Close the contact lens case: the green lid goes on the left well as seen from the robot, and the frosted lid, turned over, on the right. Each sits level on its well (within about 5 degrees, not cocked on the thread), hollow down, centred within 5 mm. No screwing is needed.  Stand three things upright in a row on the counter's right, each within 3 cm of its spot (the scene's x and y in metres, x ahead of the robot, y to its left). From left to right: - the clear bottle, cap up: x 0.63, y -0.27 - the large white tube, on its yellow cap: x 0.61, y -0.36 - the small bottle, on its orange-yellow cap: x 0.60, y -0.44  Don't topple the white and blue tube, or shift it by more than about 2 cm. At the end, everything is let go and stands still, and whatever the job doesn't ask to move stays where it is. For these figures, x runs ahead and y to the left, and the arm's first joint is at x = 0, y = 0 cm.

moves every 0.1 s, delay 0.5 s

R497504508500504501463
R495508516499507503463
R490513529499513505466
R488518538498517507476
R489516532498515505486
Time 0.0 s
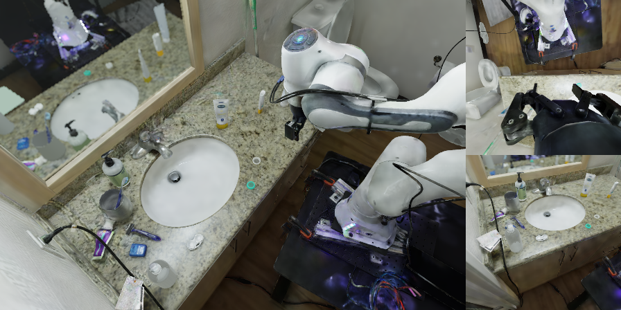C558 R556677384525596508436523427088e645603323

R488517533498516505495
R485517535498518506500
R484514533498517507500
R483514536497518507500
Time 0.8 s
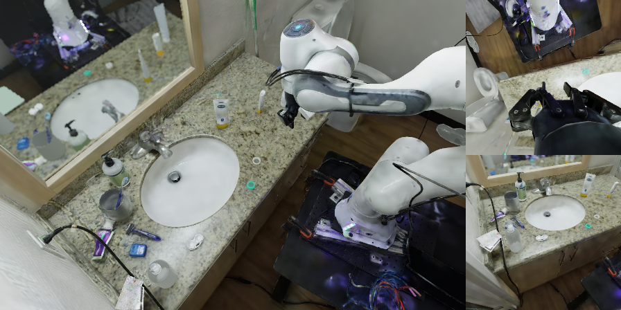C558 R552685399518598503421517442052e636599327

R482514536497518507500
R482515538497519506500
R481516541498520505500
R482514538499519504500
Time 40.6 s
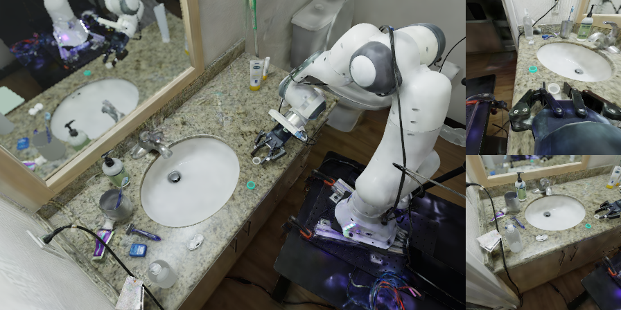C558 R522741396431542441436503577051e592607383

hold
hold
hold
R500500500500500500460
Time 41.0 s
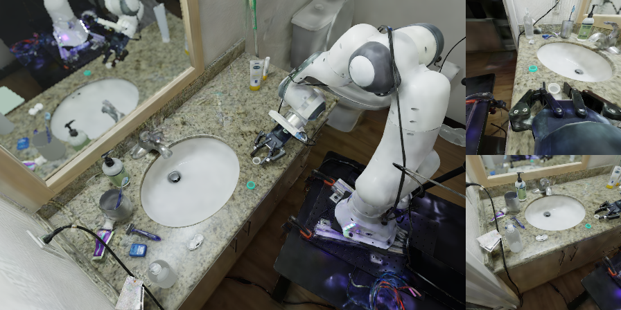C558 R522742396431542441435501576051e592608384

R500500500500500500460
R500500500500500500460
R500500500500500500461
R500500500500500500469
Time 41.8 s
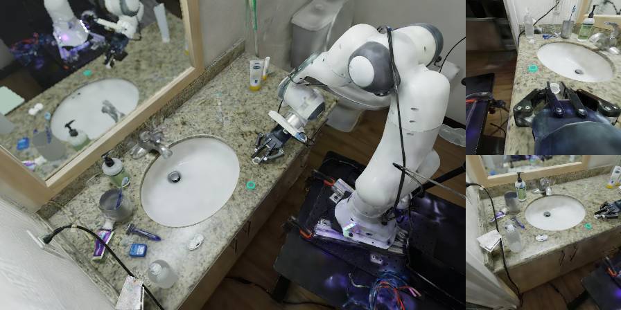C558 R522742396431542441435501576031e591608384

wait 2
R500490500501500499490
R501480500503500497490
R501463500508500491490
R502447499512500485490
R505452495525489498490
R507461491535477514490
R512478489542467526490
R516494491544461532490
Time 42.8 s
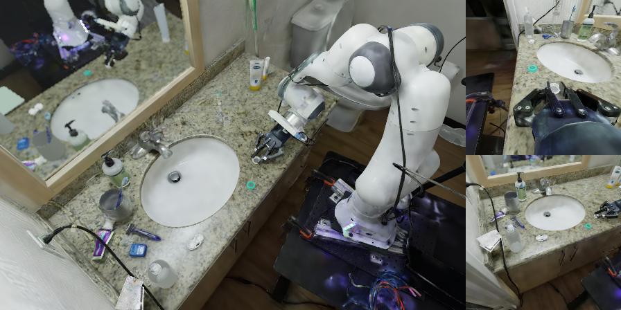C558 R521741397431543442435500576030e592606382

R516502493546459535490
R514503495546457536490
R512501496547457537490
R510500498547457538490
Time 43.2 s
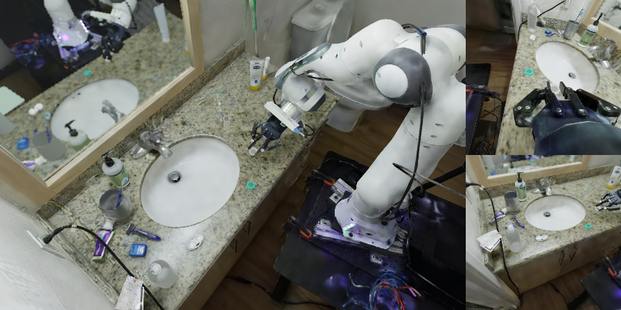C558 R518729398436555447427478565030e598599369

R510499498547457538490
R509499498546457538490
R509499498546457538490
R509498498546457538490
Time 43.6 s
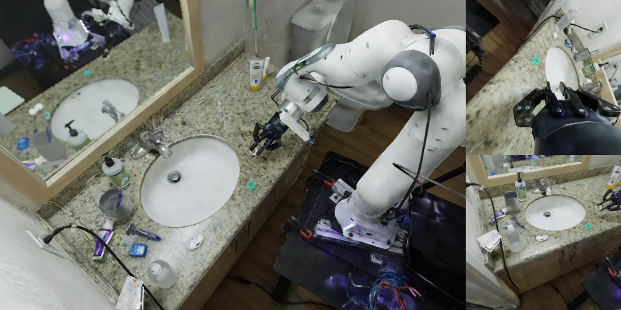C558 R520729396437557447431428505030e600598366

R509498497546456538490
R509497497546456539490
R509497497546456539490
R509497496545455539490
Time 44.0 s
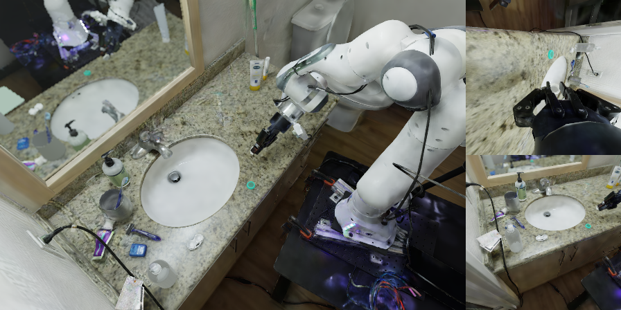C558 R520729397437557448467419451030e600598366

R509505496533466530490
R509513495520477522490
R509520495510485515490
R508522496504490512490
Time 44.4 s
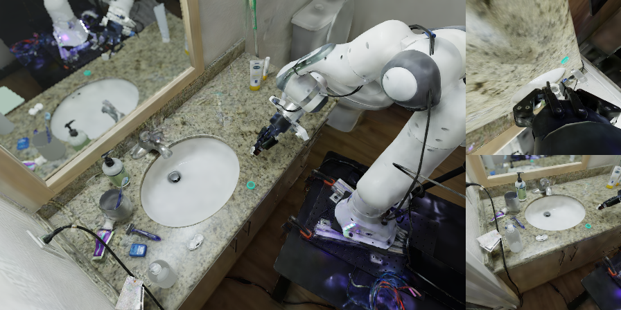C558 R520729397437558449523451416030e600598366

R504517499501493509490
R501513501500496507490
R499509503499498505490
R499506502499499505490
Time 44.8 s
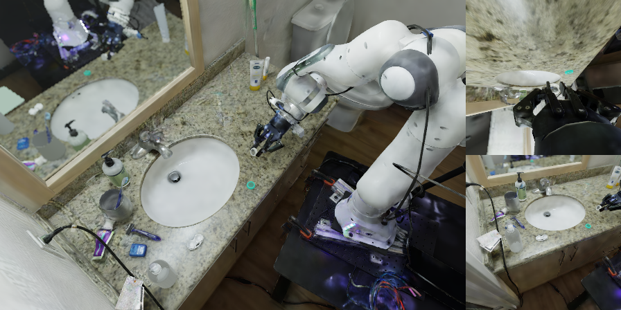C558 R521731396437558448558492419030e599599367

R499505502499499504490
R500504502499499504490
R500504502499499503490
R500504502499500503490
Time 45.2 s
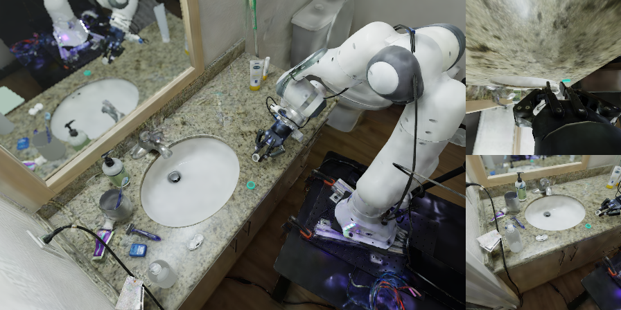C558 R523738395437556446564498423030e595601373

R500502502
R500500503
R500498503
R500497503
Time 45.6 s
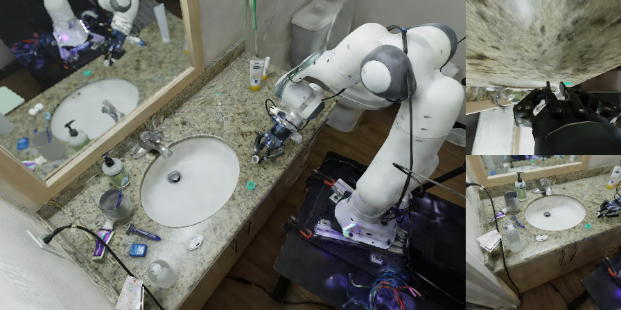C558 R522741395437555446565499424030e594603376

R501496503
R501496502
R501496502
R500497500
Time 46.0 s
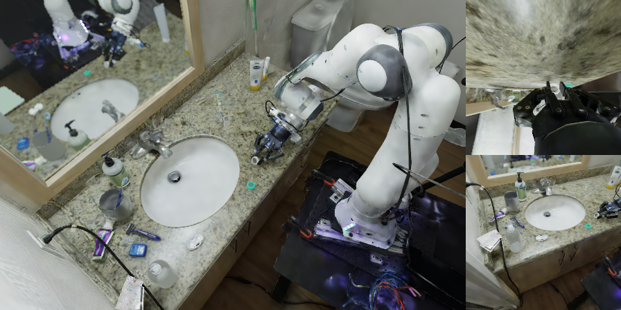C558 R522743395436554445565499424030e593604377

R500497500
hold
hold
hold
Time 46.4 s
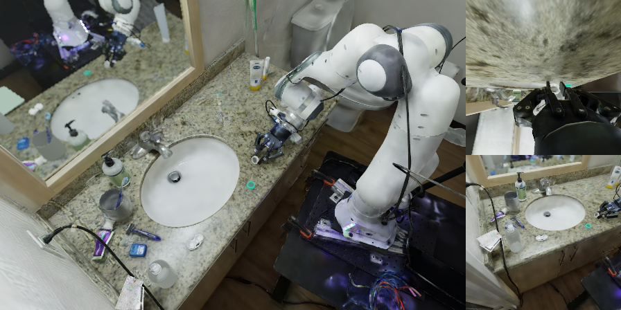C558 R522743396436554446564500424030e593604378

hold
R500501499500499500521
R500501499500499500521
R500501499500499500521
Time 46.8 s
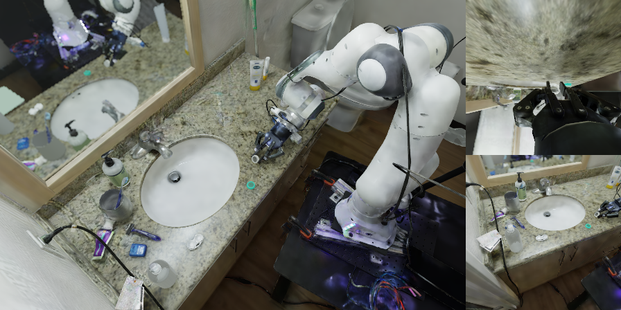C558 R522742396435553445564500423030e593604378

R501501500500500499515
R501500500500500499506
hold
hold
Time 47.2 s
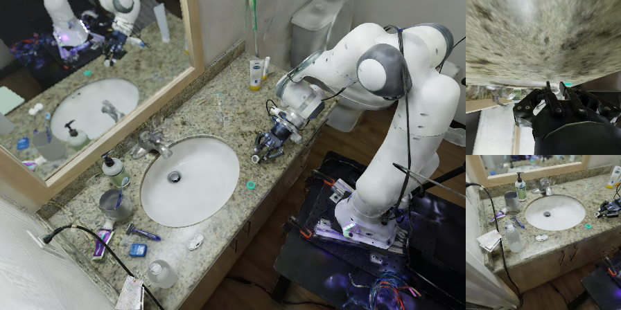C558 R522742396435553445565500424034e593604378

hold
hold
hold
hold
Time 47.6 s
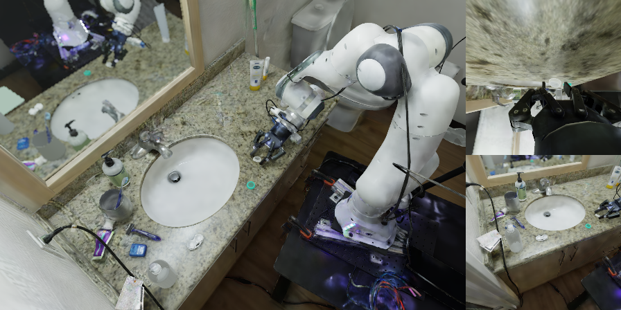C558 R522742396435552445565500424052e593604378

hold
R501493500502500498500
R501486500503499496500
R501485500508499490500
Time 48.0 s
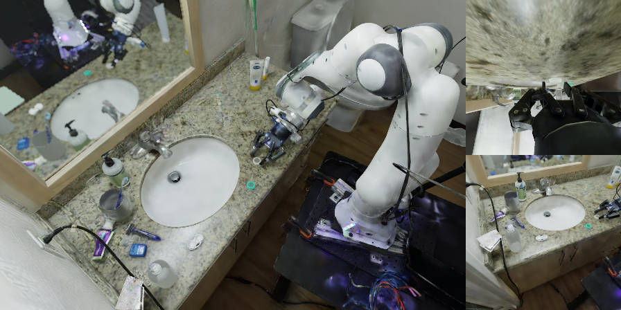C558 R522742396435552445565500424052e593604378

R501486499513499484500
R502488497517499480500
R503488493519499479500
R505489492520499479500
R507490493520500479500
R508493495519500479500
R508496496519500479500
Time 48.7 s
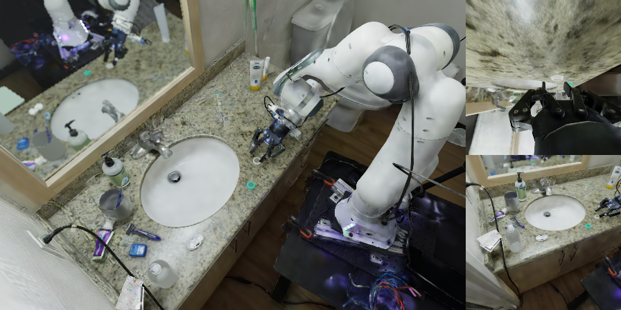C558 R522740398441561448565499424052e595602373

R508499498519500480500
R508501498520500480500
R507502499520501481500
R507502499520501481500
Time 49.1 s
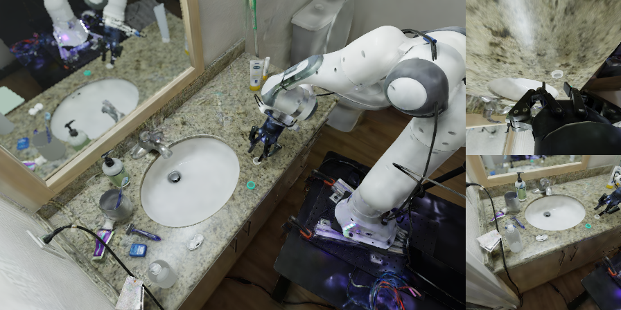C558 R521738397457581460567499426052e598597361

R506501499519501481500
R505501499519500482500
R503500500514501488500
R501499501508501494500
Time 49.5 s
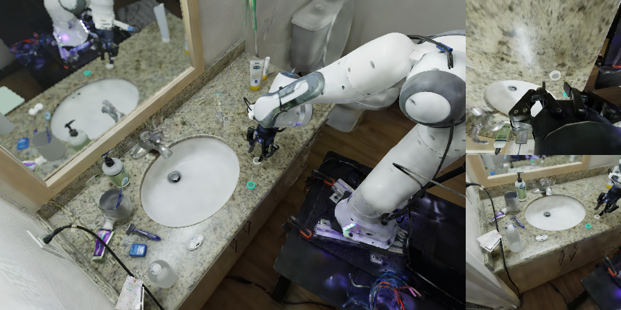C558 R522737397477594476569498427052e600596355

R501499502504501498500
R501499503
R501499503
R501499502
